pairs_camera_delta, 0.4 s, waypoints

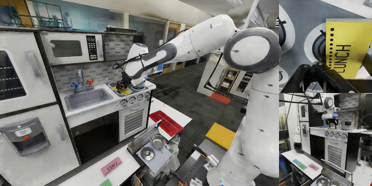R -127 -22 801, -39 67 63, -55 37 -75, 66. Camera 907, 6 -87 -48

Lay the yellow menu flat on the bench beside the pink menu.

rotation rx=+0.0 ry=+0.1 rz=-0.1 grip=-41
